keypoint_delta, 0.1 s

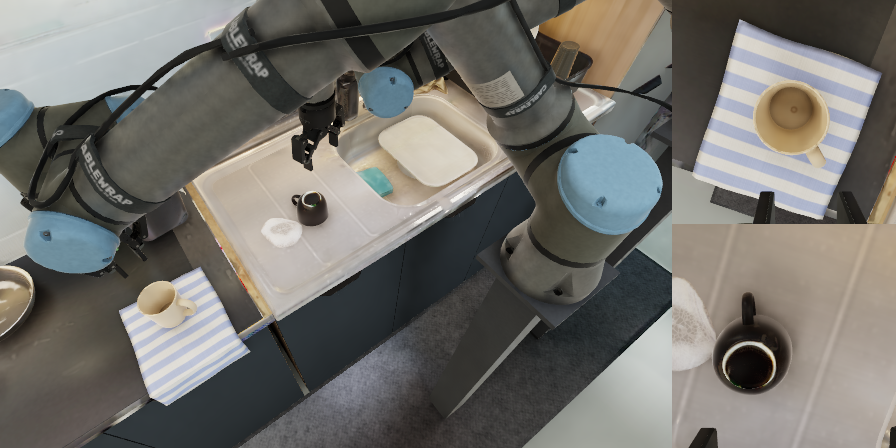R -71 621 647, -2 100 3, 61 -1 79, 88. L -392 562 345, 0 100 0, 59 0 81, 36. Camera 800, -5 80 59, 100 6 0

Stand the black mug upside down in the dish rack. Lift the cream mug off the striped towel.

R456531481507500492502502496 L500498500496501497501501504
